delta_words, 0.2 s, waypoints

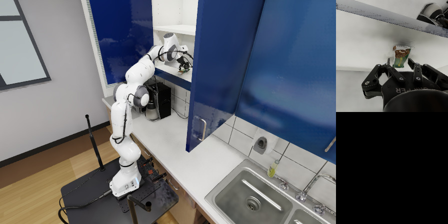R 128 419 1282, 37 82 44, -77 0 63, 65. Camera 1275, 0 54 84, 100 0 0

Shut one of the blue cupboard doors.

R left 9 up 14 near 9 tipaway 0 open 1
